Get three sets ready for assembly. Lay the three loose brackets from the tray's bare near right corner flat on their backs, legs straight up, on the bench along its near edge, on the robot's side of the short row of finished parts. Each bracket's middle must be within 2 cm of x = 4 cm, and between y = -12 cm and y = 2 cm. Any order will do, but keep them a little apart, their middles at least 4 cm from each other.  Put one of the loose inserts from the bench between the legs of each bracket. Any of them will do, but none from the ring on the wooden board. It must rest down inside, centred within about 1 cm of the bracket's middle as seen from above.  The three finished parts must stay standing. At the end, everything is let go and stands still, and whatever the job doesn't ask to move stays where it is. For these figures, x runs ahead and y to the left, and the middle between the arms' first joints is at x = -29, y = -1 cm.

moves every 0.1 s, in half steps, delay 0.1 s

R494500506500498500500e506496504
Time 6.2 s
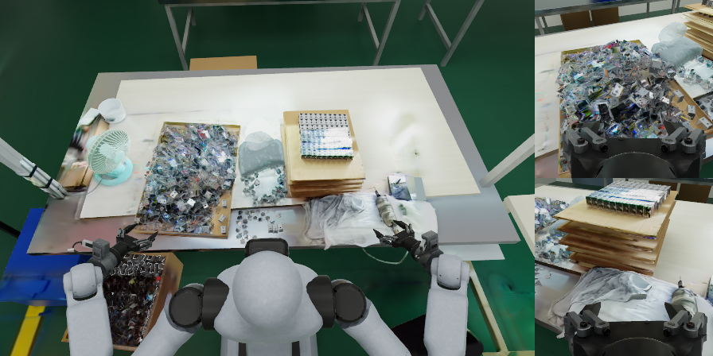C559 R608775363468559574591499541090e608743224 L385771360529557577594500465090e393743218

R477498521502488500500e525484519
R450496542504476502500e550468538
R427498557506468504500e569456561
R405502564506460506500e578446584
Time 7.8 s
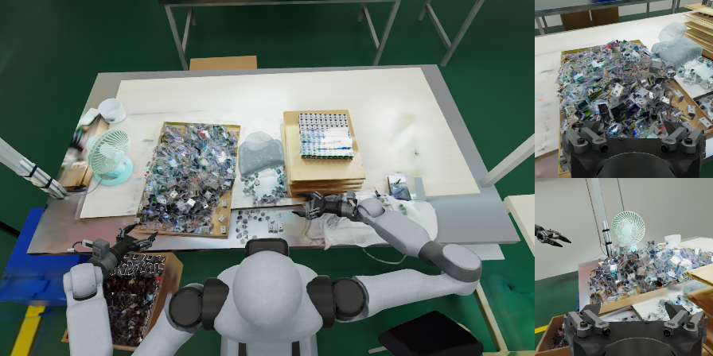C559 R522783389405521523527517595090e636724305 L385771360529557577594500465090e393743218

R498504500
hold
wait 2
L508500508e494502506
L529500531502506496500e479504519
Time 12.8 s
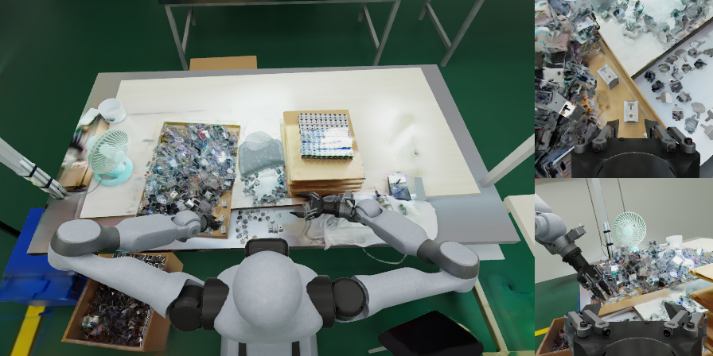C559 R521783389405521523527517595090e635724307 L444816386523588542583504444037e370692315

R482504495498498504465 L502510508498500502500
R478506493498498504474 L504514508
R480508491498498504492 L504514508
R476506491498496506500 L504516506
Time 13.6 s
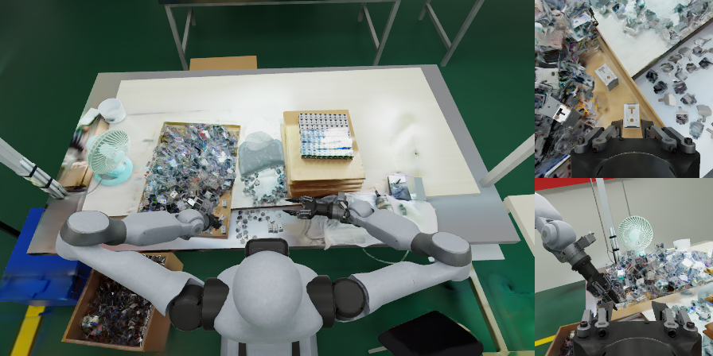C559 R513785388403516520523520595055e633724315 L445821388523589541583504444021e373693321

R478504491498498506500 L500500498500500500480
R478508491496498504500 L500500498500502500480
R478508491496496504500 L500500498500502500480
R478506493498496504500 L498490498
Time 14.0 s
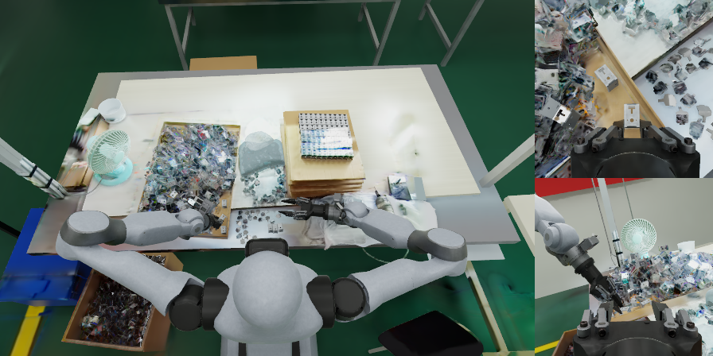C559 R509785387403513518521522595055e631724319 L445821388523588540583504444021e372692321

R480508493498498504500e489494530 L498480498
R480506493498498504500e487492529 L500476498
R480508493498498504500 L500476496
R480506495498498504500 L502476496
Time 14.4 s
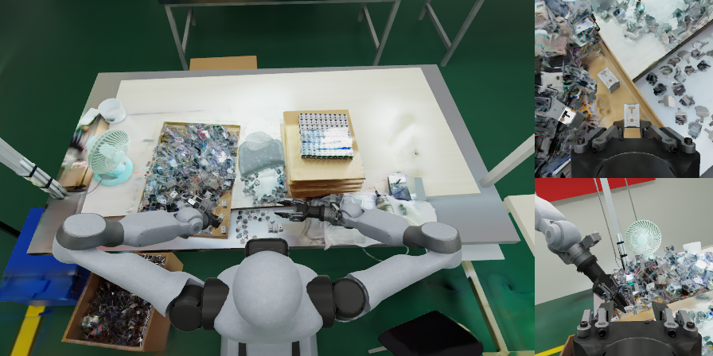C559 R504786386402510517519524595055e629724324 L445816388523589540583504444021e372691318

R478508493498498504500 L502476496
R478506493498498504500 L504476496
R478506493498498506500 L504478494e506478492
R478504495498498506500e485500529 L508478494493494488490e499484482
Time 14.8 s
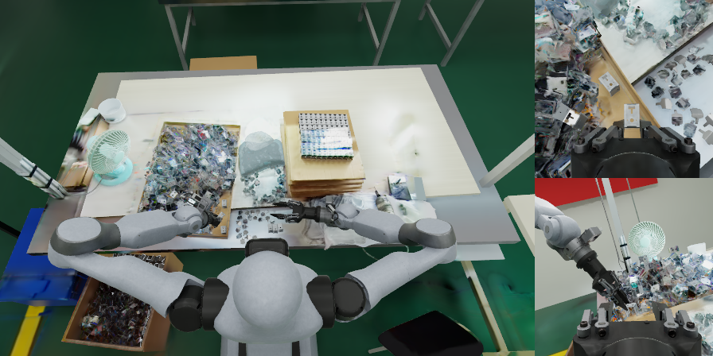C559 R500787385401507515517525595055e627725328 L445812387523588541583504444021e370690314

R478508495e483498529 L512478493487490475490
R480508495498496502500 L510480500485486471490
R480504493498496504500 L510482500485486471490e489504475
R480506493498498506500 L512484503485488471490e495500484
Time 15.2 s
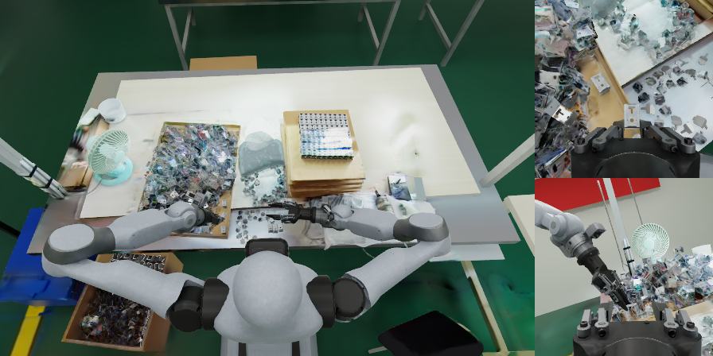C559 R496788384401505513514527595055e624726333 L449808385538587533585481451021e368690309

R478504493498498506500 L512488501485488471490
R478506495 L514490499485486471490
R478504495500498504500 L516492497485486471490
R482504495 L516494497485488471490e500502502
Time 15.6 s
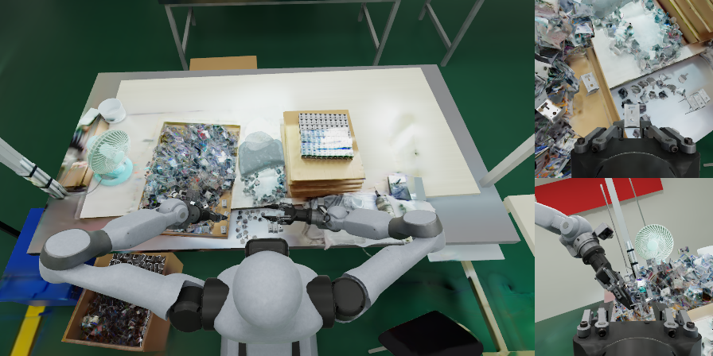C559 R491788383401501512512528595055e622728336 L453805384553580528583458462021e367692306

R486506495498498504500 L516494497485488471490e504498508
R490502498 L514496495483488473490
R490502496e489500516 L516494495483488473490
R490502498500498502500e489498516 L516494497485488473490
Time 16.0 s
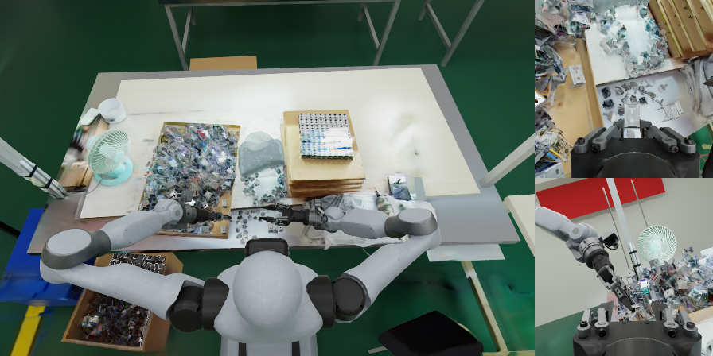C559 R489789382401500512511529595055e620729339 L458803383567571524575438475021e366694307

R490502496498498502500 L518492497485488471490
R492504496 L518492495483488471490e499510512
R490504496498498502500 L518492497483488471490e503506516
R488502493 L516494497485488471490
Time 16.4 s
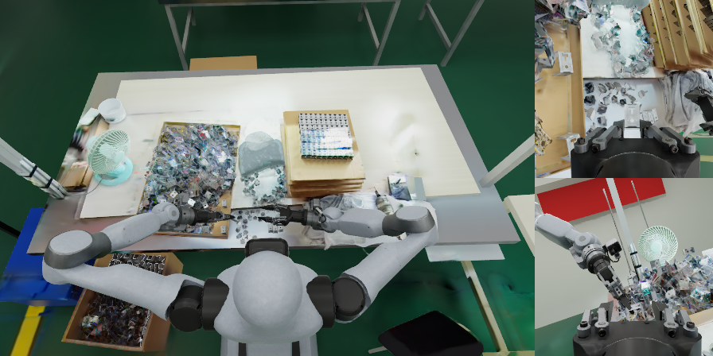C559 R487790382401499511510530595055e618729341 L462801382579558523561421489021e365698308

R490502496500498504500 L514494495485488471490
R490502496 L516490497485488471490
R490504496 L516488497483488471490e503510516
R494500498 L508494496491492484490e505498516
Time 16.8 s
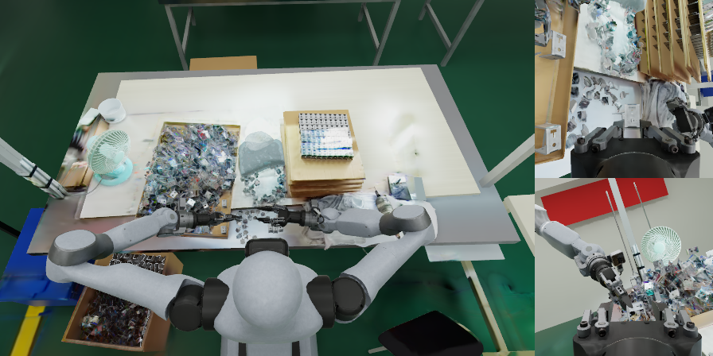C559 R485790381401497510509531595055e617731342 L466798382587542525542409503021e365702310

R494500498500500502500 L506498496491494488490
R492500498 L512488497489492479490
R494502498498498502500 L510492496491494484490
R494502498 L506492496491494484490
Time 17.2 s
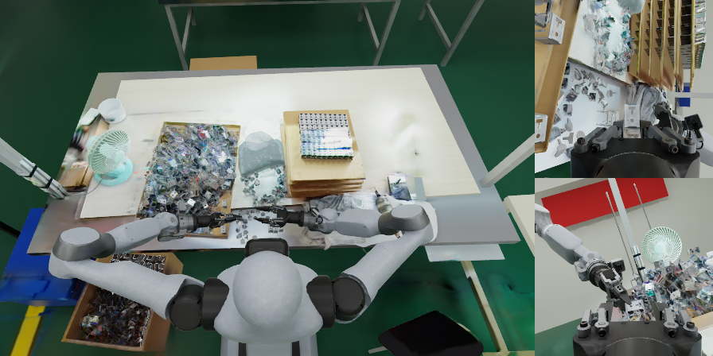C559 R484790381401496510508531595055e616731343 L468797381590534527532406512021e365703312

R494502498 L508488498491492482490
R494502496 L508492498491492482490
R496500498 L506494498495496488490e503502512
R494500496500498502500 L504494498494496490490e503500512
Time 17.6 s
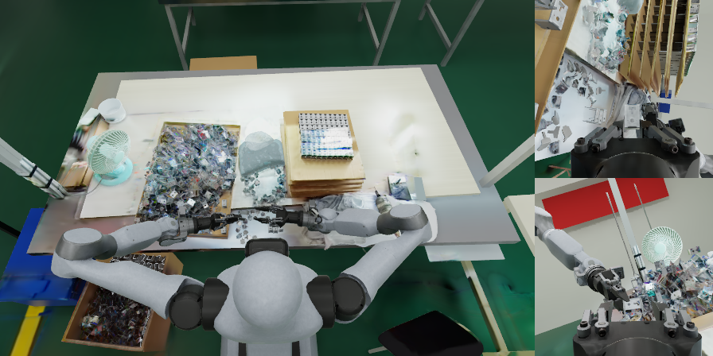C559 R484790381401496510508531595055e616732344 L470795380592525529520404518021e365706313

R494500496 L504492498492496490490
R496502496 L504494496493496488490
R496500498 L506494496493496488490
R496500498 L506496498494496490490
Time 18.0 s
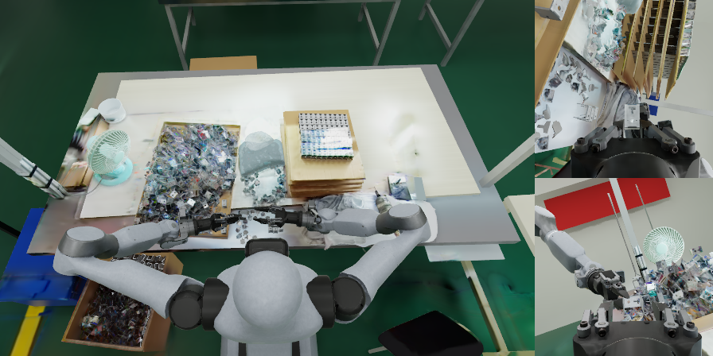C559 R483790381400495509507531595055e615732344 L470793380593518531511404524021e366707315

R496500498498500502500 L506494500496496490490
R496502498 L506492500494496490490
R494502498 L506492498493494488490
R494500498 L508490498495496488490
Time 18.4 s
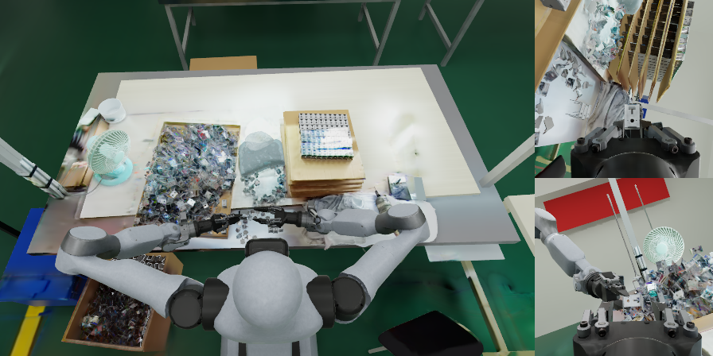C559 R482791381401495509507532594055e615733345 L471792380593513534503404528021e366708316

R496500498 L508492496495496488490
R496500498500500502500 L506490498495496488490
R494500496 L506492496493496488490
R496500498 L506492496494498490490
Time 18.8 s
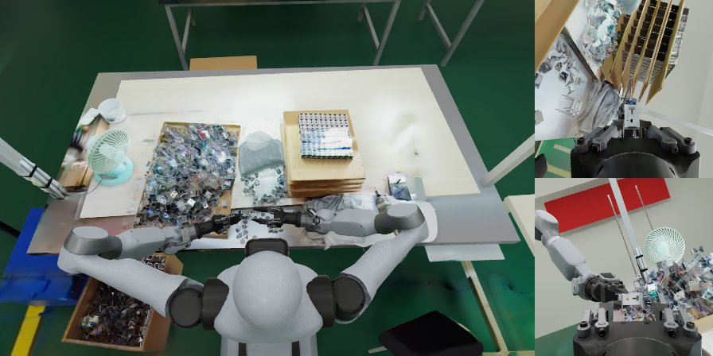C559 R481791380401494509507532595055e614733345 L472790380593506537494406532021e366710317

L506496496
hold
hold
hold
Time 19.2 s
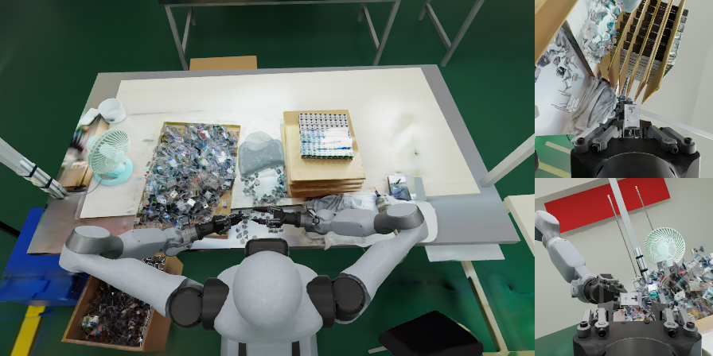C559 R481791380401494509507532595055e614733346 L473790379593505537491406533021e366711317

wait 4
R490500500500498500500
R482500499
R478498499500496500500
R480500501
R478498503
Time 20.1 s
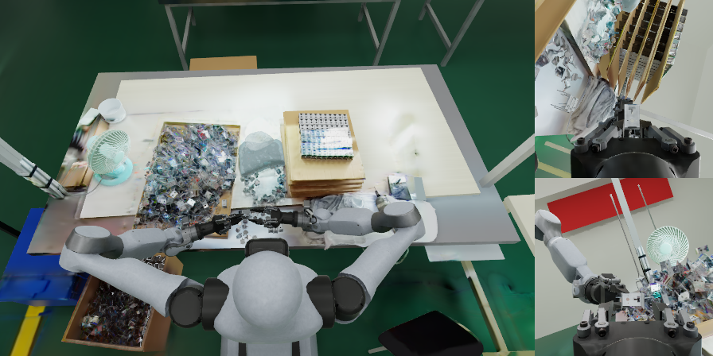C559 R477790380400494507504532595055e612734347 L473790379593504537491406533021e366711318

R478500503500498500500
R488500501500498500460
R498500502500498500460
R502502502500500500460
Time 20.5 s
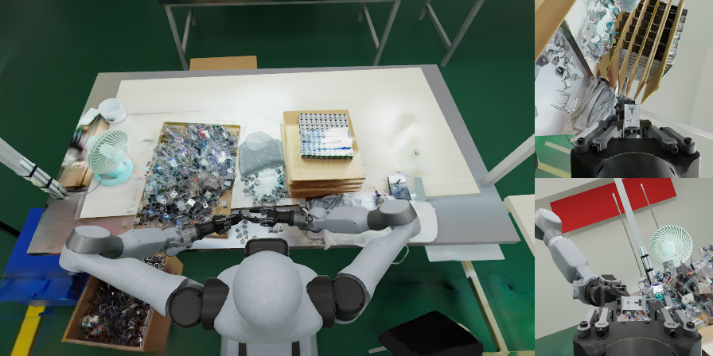C559 R474790380400494506503532595034e610735349 L473790379593504537491406533021e366711318

R500500500500500500468
R500500500500500500468
R500500500500500500468
L498500502500498500514
L498500502500498500511
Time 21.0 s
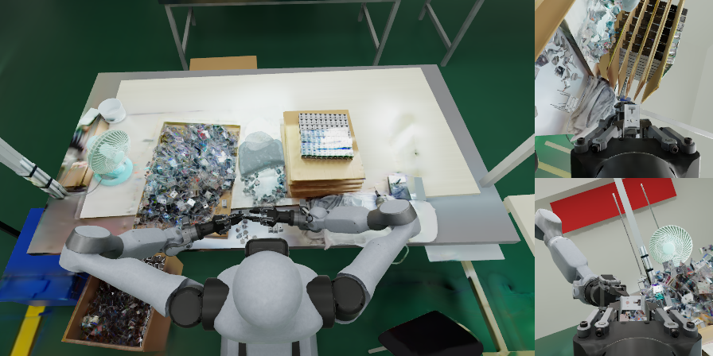C559 R474790381400494505503532595034e610735349 L473790379593504537491406533021e366711318

L498500500500500500509
hold
hold
hold
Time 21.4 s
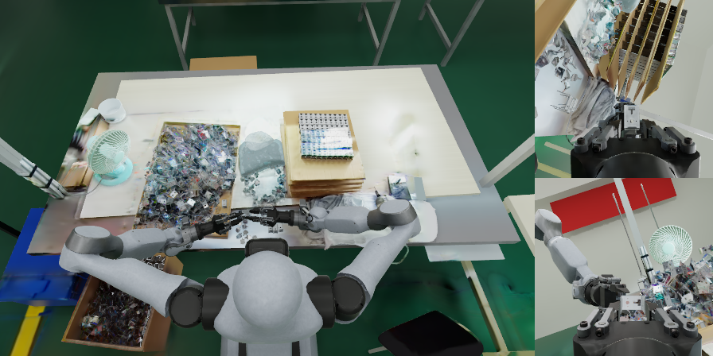C559 R474790381400494506503532595034e610734349 L473790380593504537491406533030e366711316

hold
R508502498500500498490 L492500496500500504500
R518502499500502496490 L482500493502500508500
R524504499497504486490 L478500495503500516500
R522506497495506480490 L480502499505500522500
R516504493497504478490 L482500505507502524500
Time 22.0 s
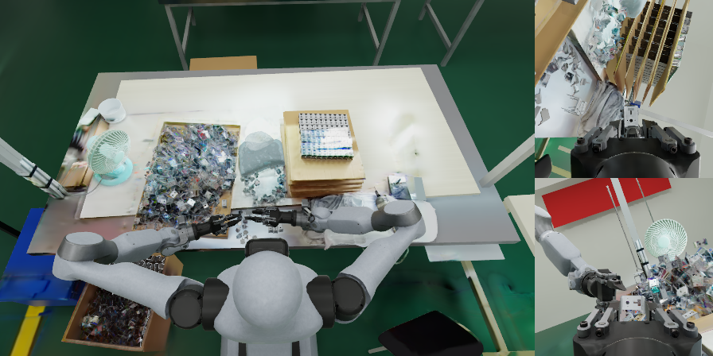C559 R478791381400502508509534594034e613730347 L469791379592515537503405531030e364708310

R515510489495504478490e517452485 L484504509507502526500
R515510489495506478490 L485506515507500526500
R515512487495506478490 L487506515505500526500
R513512487495506478490 L489508514505502526500
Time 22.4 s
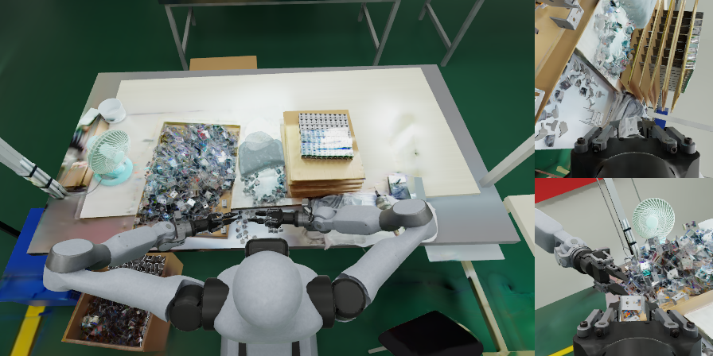C559 R481795378403519512518535592034e616722343 L465794381587531537522406528030e363704304

R511512488495506478490 L489508514507502526500
R509510486495504478490 L489510516505502526500e504478494
R509512486495504478490 L489510514505502526500e504482494
R511512488495506478490 L491506518507502526500
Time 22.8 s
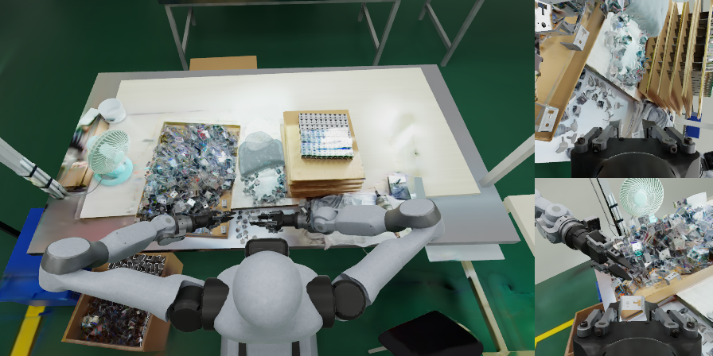C559 R483798376408536514527535590034e618715341 L462796384580547538540412524030e364698303

R511512488495506478490 L491508514507502526500
R509510488497506478490 L491510514505502526500e506482502
R509512488497506478490 L489512512505502526500e504490500
R507512484495504478490 L493504518507502526500
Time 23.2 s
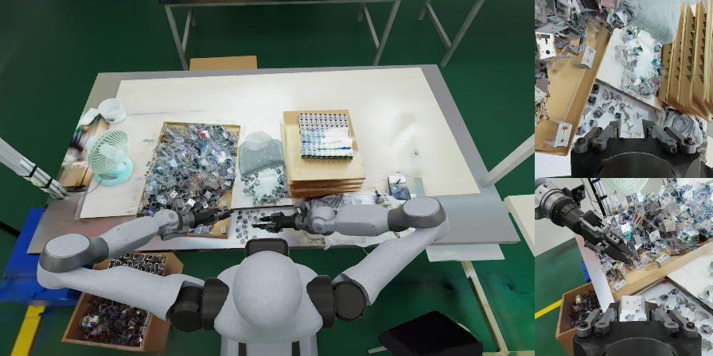C559 R485802374416551517538532587034e618710340 L459799388570560539557420521030e366694304

R509514484495504478490 L493508516507502526500
R509512486495504478490 L493508516505502526500e509488514
R509514486495504478490 L491510512505502526500e505496512
R507512488495504478490 L493506514507504526500
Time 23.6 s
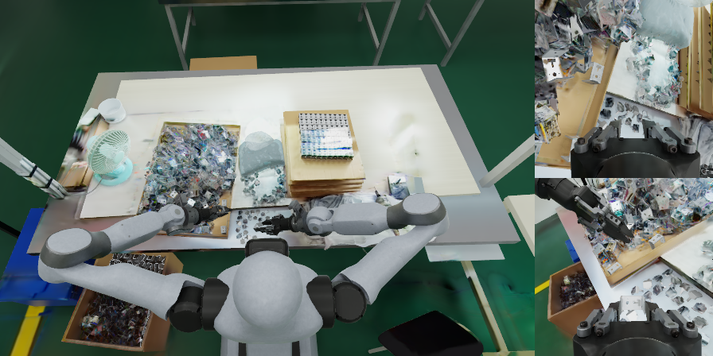C559 R488805372426565518546529584034e615705342 L456802391557571542572433518030e368690308

R507512486495504478490 L493510512505504526500
R507510488497504478490 L493512514505504526500e515490529
R507510488497504478490 L493512514505502526500e511498527
R507512488497504478490 L493510514505502526500
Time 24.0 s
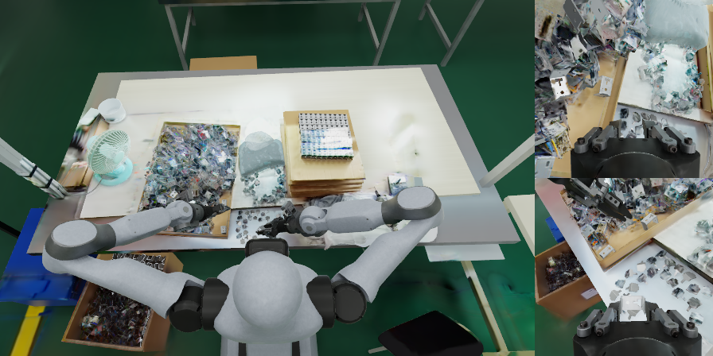C559 R490809370439577518554524581034e610701346 L453804394542580544584448515030e372687313

R507512488495504478490 L493510512505504526500
R506514490495506478490 L493512512505504528500e522492539
R504512494497506478490 L493512512505502528500e520500539
R504516492497504476490 L497510512505502524500
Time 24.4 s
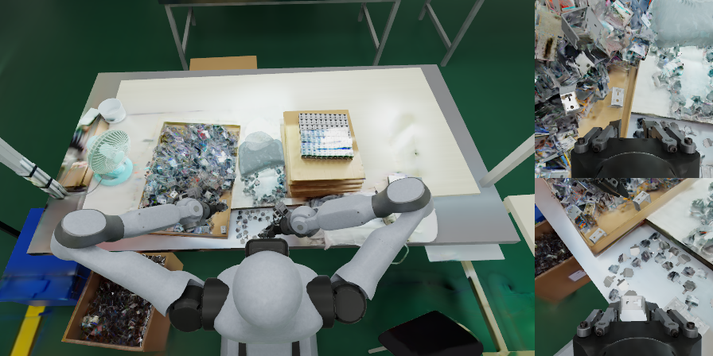C559 R492812367454587517561518577034e601696352 L450807397525585546593466513030e377684321

R504516494497504478490 L497512512505504524500
R502510500497502486490 L500510508503504516500
R502504502498502490490 L502506504502502510500e499518516
R504504506500504490490 L498506504502500510500e493524512
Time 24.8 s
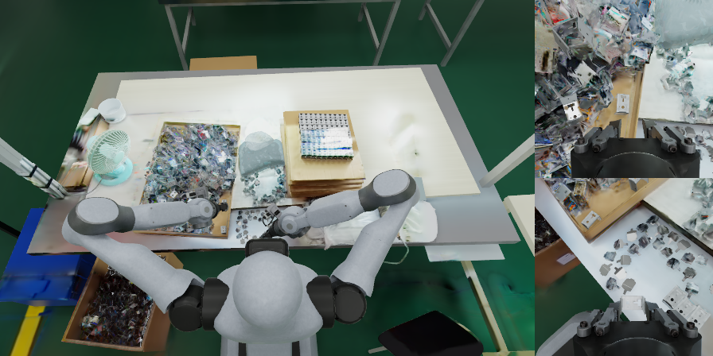C559 R492815366465592515565512575034e593693357 L448809399514586548597478510030e381683328

R502506502498502490490 L502506504502500508500
R502508502498502490490 L502506506502502510500
R500506504500502490490 L500506506501502512500
R500506504498502490490 L500506508503502512500e507514520
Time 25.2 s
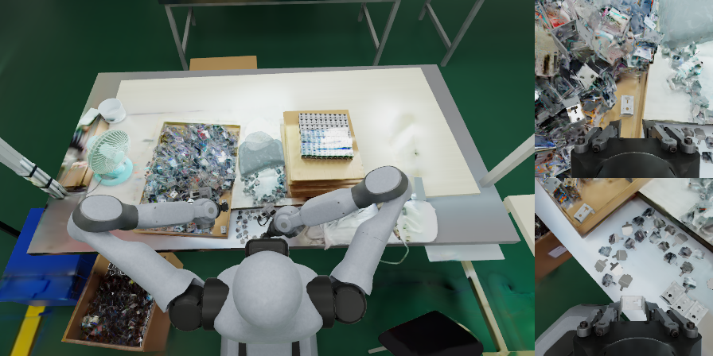C559 R493817365472595514567509574034e587692359 L448810400508587549598485510030e382685331

R500508504498502490490 L500506506504502510500e501520518
R502508506499502488490 L502508504502500508500
R500508504499502488490 L502506506502500510500
R500506506500504490490 L502506506502502510500
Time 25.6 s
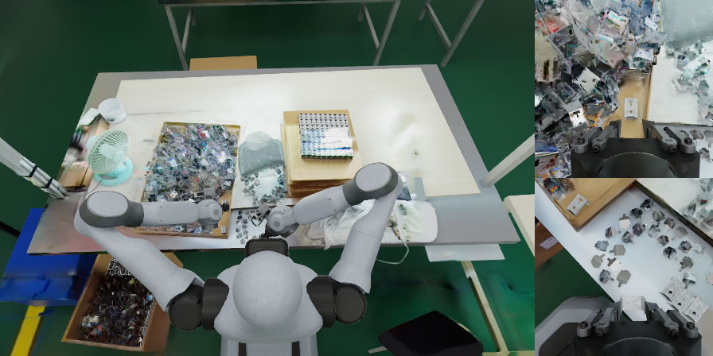C559 R493819365480597513568505573034e580691362 L447811402502586551599493509030e385687335

R500506504498504490490 L502508506502502510500e511514523
R500508504498502490490 L502508506501500512500e511520525
R498508506500502492490 L506508506502500508500
R500508504 L506508506
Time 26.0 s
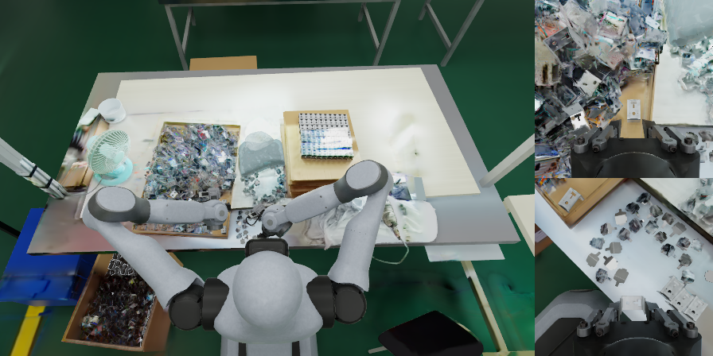C559 R493820365487598512570500571034e575691364 L447813403495586552600500509030e388688339

R500510502 L502508506
R500510502e508522506 L502508506
R502512502e510526508 L502508506
R500510502 L502508506e494520504
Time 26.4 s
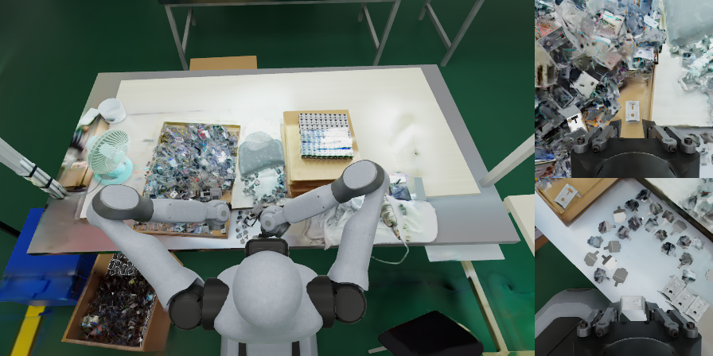C559 R493823365487598512570500571034e574693365 L447814404495585552600500509030e388690341

R500508504 L502508506e492522504
R500504504 L502506502
R500502504
hold
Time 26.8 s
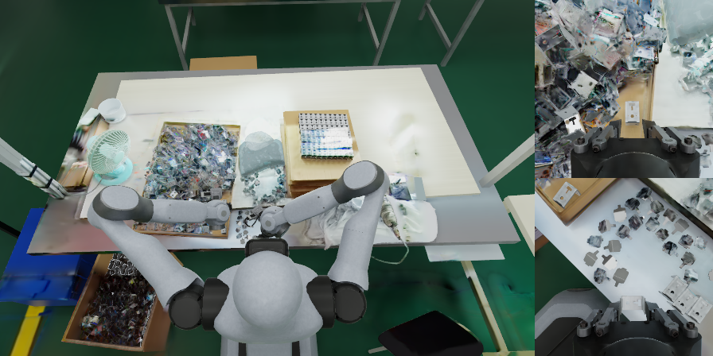C559 R493823365487598512570500571034e574695365 L447816404495585552600500509030e388692342

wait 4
R502504500498500498490 L500506504
R500510502 L500510508498500498500
R500512502 L500514510
R500512500496500500490 L500514510496500498500
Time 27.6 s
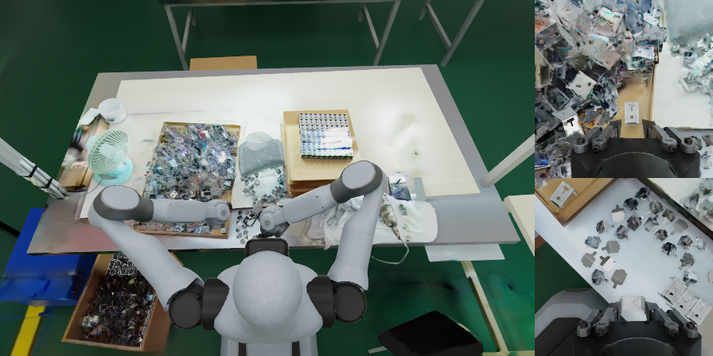C559 R493825366488599512570500571034e574696366 L447817406496586551600500509030e388693342

R500512498e506520506 L500516508
R500512500e506522506 L502514510e498518506
R498506498500500500514 L502508504500500500469e496516504
R498500502500500500514 L500504500500500500469
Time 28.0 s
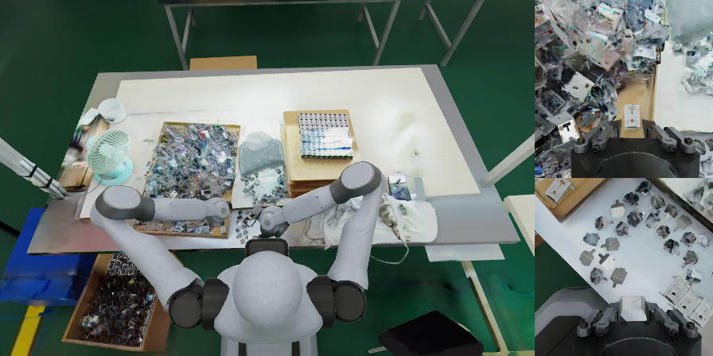C559 R493827366489599510570501571034e574698367 L447820407496587550600499509021e388695343

R498498500500500500512 L500500500500500500480
L500500498500500500480
L502500498500500500480
hold
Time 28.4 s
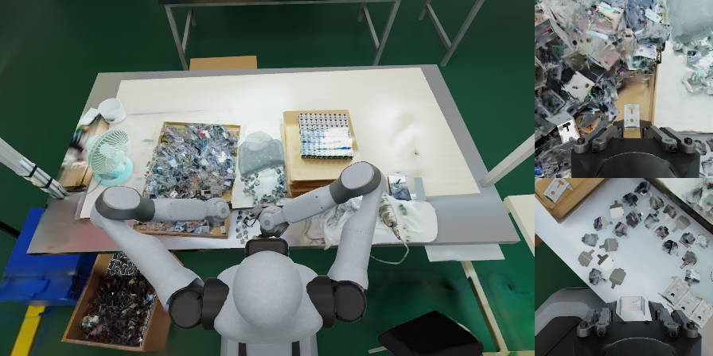C559 R493827366489599511570500571046e574698367 L447820407496586550600499509021e387696343

hold
R498492498
R500484498
R500480502 L500490498
R502480504 L500480498
R502480504 L500474500
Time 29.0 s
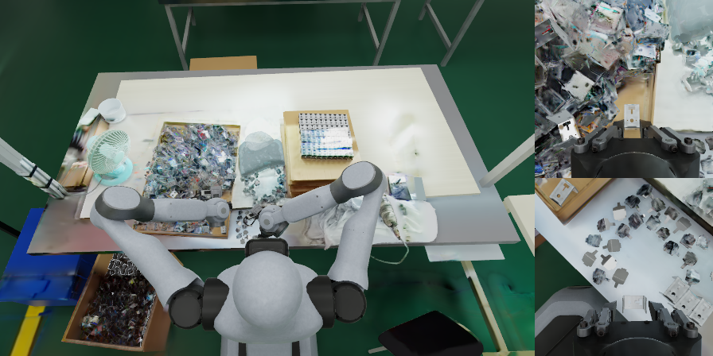C559 R493824366489599510570501571046e575696366 L447818406496587550600499508021e387695342

R502478502 L500474500
R500478502502498508500 L500474498e483500481
R500478504503496514500 L500474496e481502481
R500480502505496518508 L506476496499500488490
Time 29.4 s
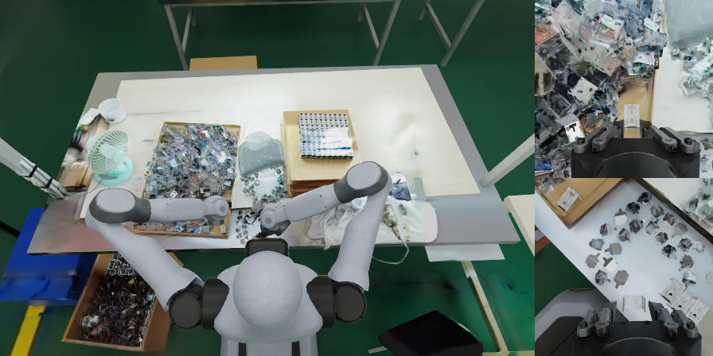C559 R493820366484598511569503572046e580695364 L447813406496587550600499509021e383694338

R498482502505496520508 L508476494497500478490
R502482500505496522506 L504476492497496474490
R502484500505496522500 L509478488495498474490
R500486498503496520500e551500470 L511484486495498474490
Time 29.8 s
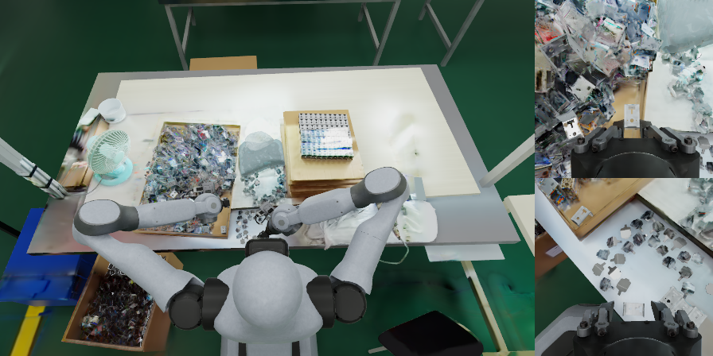C559 R492816367468594515565510575054e592697358 L450809404511588547598483509021e376697329

R498486500503496520500e545500470 L511486488495496474490e458534446
R500482506505496520500 L513490485495498474490e460538446
R500484506505496522500 L517490485497498474490
R498484506505496522500 L515492483495498474490
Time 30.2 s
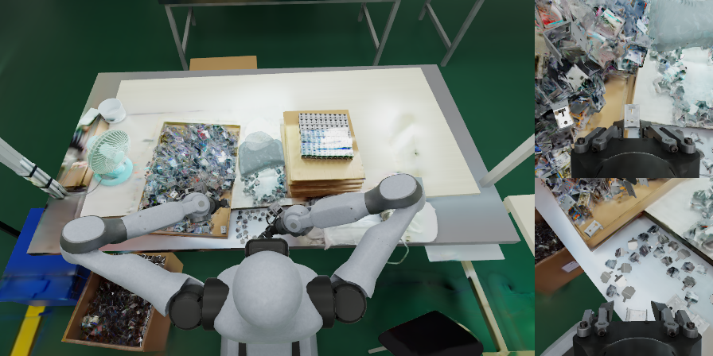C559 R490812368453587517560517578054e602699352 L452807401527585545593465511021e368702318

R500488504503496520500 L515492481495498474490
R498488506503496522500 L513494485495498474490
R496488508505498522500 L513496485495498474490
R498490510505498520500 L511496484493496474490
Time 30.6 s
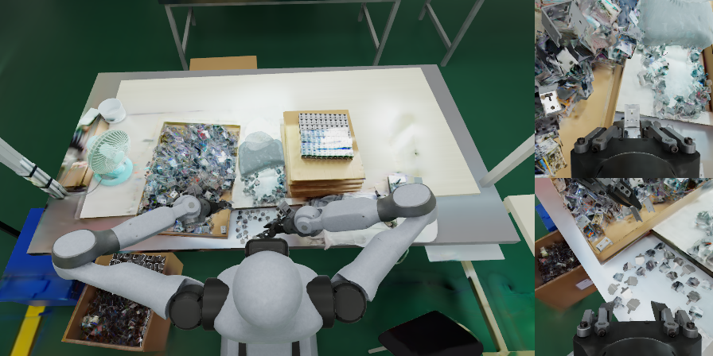C559 R489809370439577518554523581054e611703346 L457805397543580542584448513021e364707310

R498488508505496520500 L511496482493496474490
R499488512503496522500 L511496484495498474490
R497490512503496522500 L511498482495498476490
R499490514505498520500 L509498482493496476490
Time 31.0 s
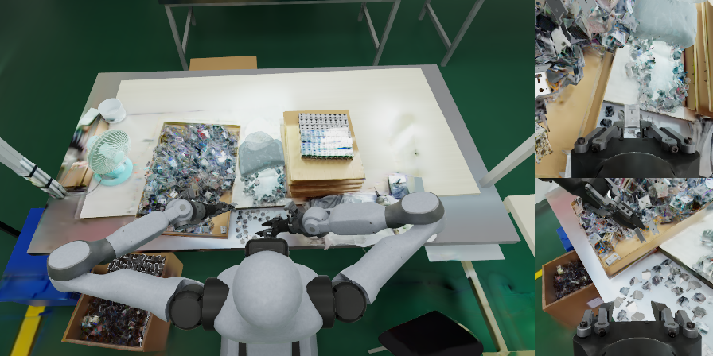C559 R487806371427566518546529584054e616708341 L460803394557572540573433516021e361712303

R499490512505498520500 L511498482493496474490
R497490512505496520500 L511498484495498474490
R499492512505496520500 L511500482495498476490
R499490512505496520500 L511498482493498476490
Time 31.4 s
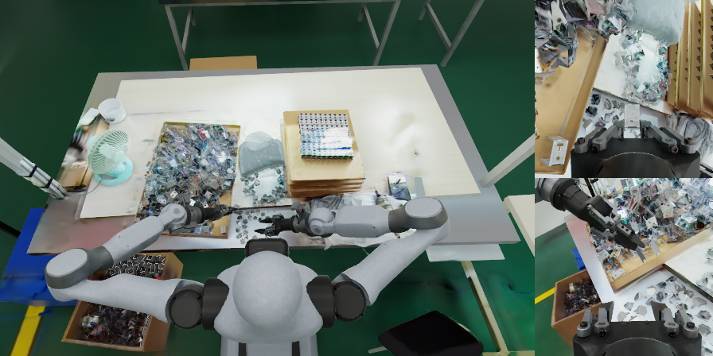C559 R485802373417553517538532587054e619712339 L463801391569561539559421519021e360715299

R499492512503498520500 L511498482493498474490
R499490512505498522500 L509496484493496474490
R499490512505496522500 L507498482493496476490
R499490514505496520500 L509494482495498476490
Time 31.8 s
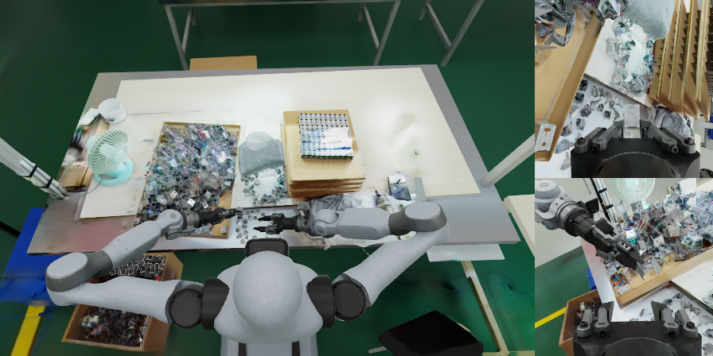C559 R484799374409538516530535589054e620717338 L467799387579548537543412523021e360717297

R497488516505496520500 L509494484493498476490
R495488512505496520500 L509494484493498476490
R495490512505496520500 L509492486495498474490
R496490510505496520500 L509492484493498474490
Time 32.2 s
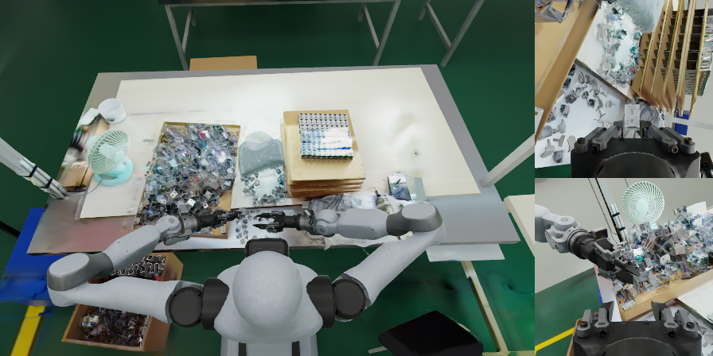C559 R483796377404523514522535591054e620722339 L469796384587533537524407526021e360718298

R495490512505496520500 L507492484493498476490
R495490512505496520500 L509488486493498476490
R497490514505496520500 L509488486493500476490
R495488514507494522500 L509486486493498474490
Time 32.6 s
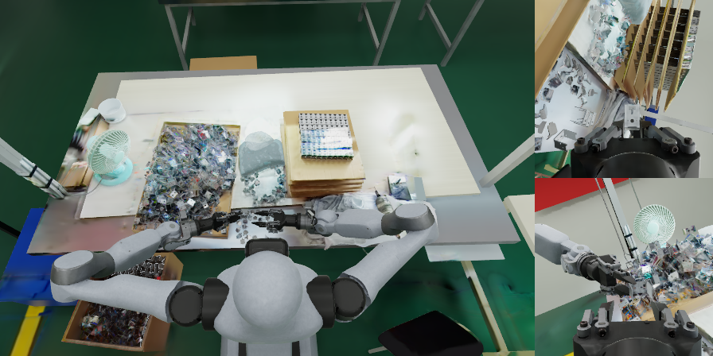C559 R482793378401507511513534593054e617728342 L472792382591518537506405530021e360719301

R495486514507494524500 L509486486493498472490
R495492512505496520500 L507492486493500478490
R500502508502500508500 L502504492496500490490
R502502504 L498504498
